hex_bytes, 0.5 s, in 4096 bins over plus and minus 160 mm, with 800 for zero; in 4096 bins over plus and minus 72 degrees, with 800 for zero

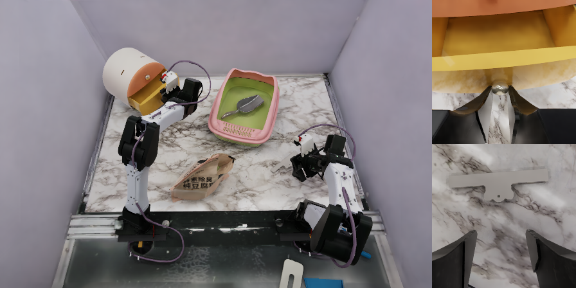R 325 889 381, -33 81 48, 83 0 56, 68. L -237 812 688, -73 25 64, 66 3 75, 21. Camera 951, -1 87 49, 100 2 0

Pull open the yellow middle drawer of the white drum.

8007F98068048007FE3B67D080B72A800800800FFF
